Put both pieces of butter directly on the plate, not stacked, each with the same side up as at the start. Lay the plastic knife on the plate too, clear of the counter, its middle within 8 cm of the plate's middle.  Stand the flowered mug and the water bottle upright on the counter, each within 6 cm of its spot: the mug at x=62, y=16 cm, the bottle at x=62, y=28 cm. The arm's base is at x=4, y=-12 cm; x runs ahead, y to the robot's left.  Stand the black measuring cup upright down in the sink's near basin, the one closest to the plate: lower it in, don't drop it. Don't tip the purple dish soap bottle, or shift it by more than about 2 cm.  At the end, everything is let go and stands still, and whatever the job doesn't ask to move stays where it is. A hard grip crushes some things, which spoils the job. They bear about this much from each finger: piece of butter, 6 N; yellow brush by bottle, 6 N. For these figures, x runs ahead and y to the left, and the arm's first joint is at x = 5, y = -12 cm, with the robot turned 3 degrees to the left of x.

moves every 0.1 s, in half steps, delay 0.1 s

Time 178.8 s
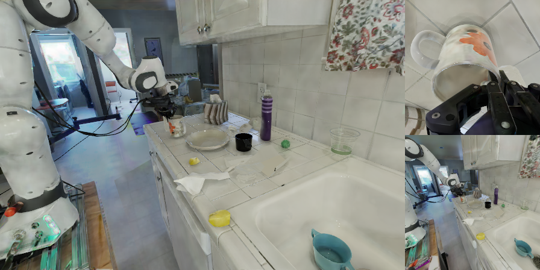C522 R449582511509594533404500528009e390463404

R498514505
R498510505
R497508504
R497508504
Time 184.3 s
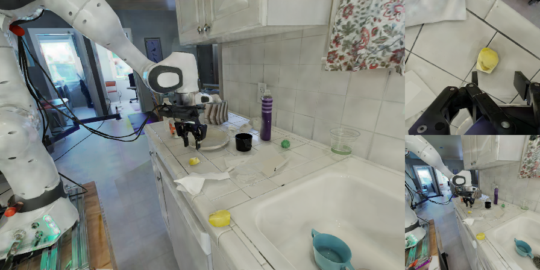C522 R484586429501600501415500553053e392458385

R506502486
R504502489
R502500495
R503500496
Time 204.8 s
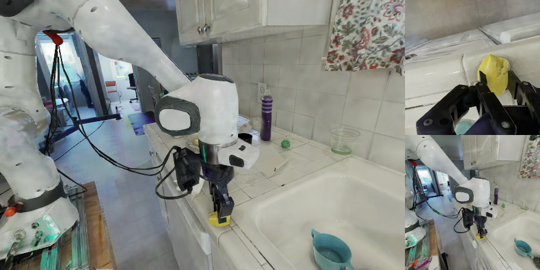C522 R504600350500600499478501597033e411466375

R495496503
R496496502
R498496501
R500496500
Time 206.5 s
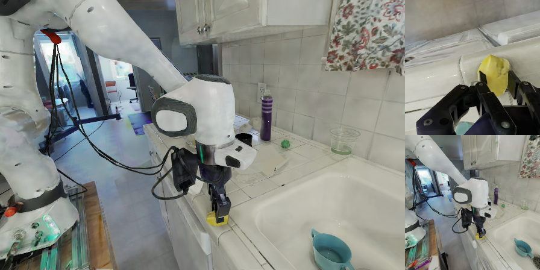C522 R503600351500600500479500598033e410465375

R504512498
R504510498
R504508498
R504506498
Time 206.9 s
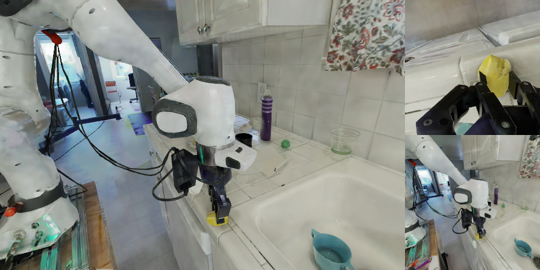C522 R503601351500600500479500598033e410466375

R504506498
R504492498
R504478498
R504440498
R504402498
R501404497
R494418496
R488442494
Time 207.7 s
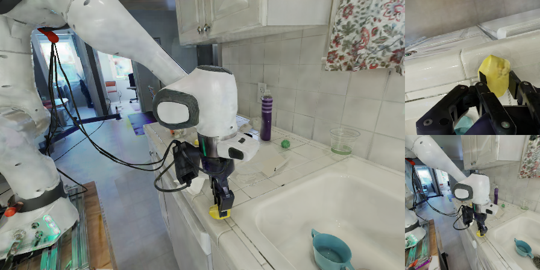C522 R505594351502600501478500598033e408464374

R486464494
R486474494496500506500
R486476494496500506500
R489476496
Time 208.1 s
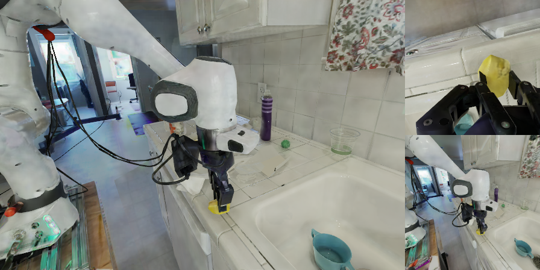C522 R504591351501600501478499598033e406463374

R495478498
R500484500
R500494500
hold
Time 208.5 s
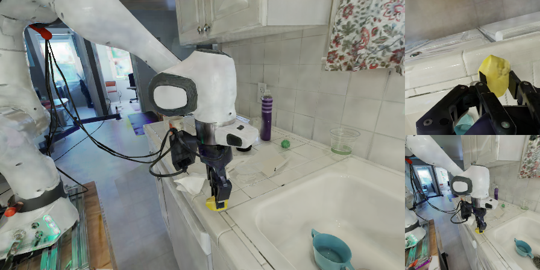C522 R503588350500600500478500598033e404462373

R502506499
R502506499
R502506499
R502506499
R502506499
R502506499
R502504499
R502504499
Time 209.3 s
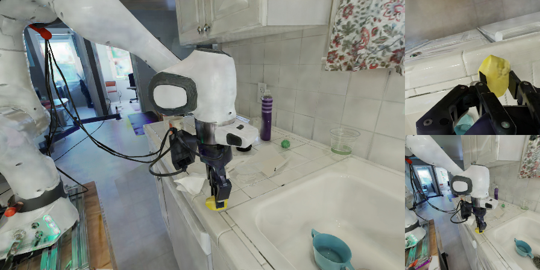C522 R503588350499600500478500598033e404462373

R504502500
R504500500
R504498500
R504498500
R504498500
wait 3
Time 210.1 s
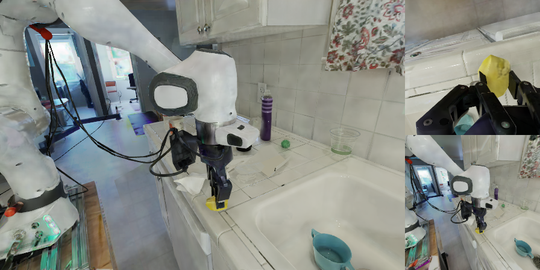C522 R503588350499600500478500598033e404462374

hold
R501498530
R500494560
R500490587500502500500
R497490572
R493486574499504498500
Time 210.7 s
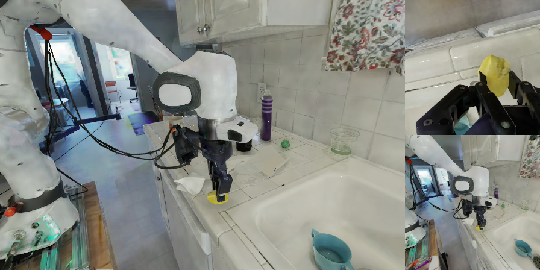C522 R504588358499600500478500598033e404462375

R491482573
R489480583
R486480564
R484482568502504499500
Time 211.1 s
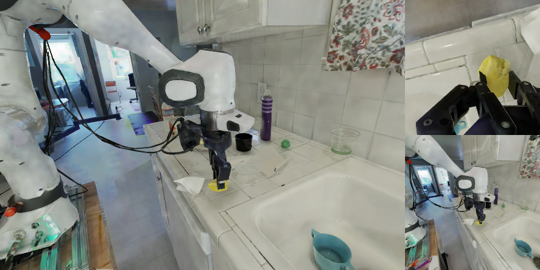C522 R505587370500600499479501598033e403462378

R483484570
R482484582
R482484564
R482484569501504502500
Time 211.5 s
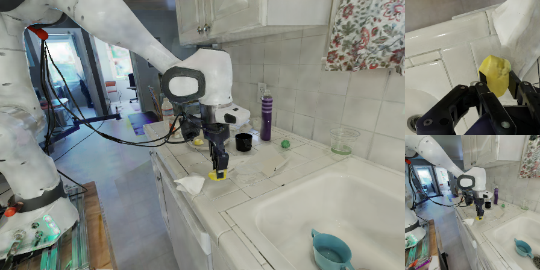C522 R505586381500600500480500598033e402462380

R484484572
R484484583
R486484562
R486486567499504503500
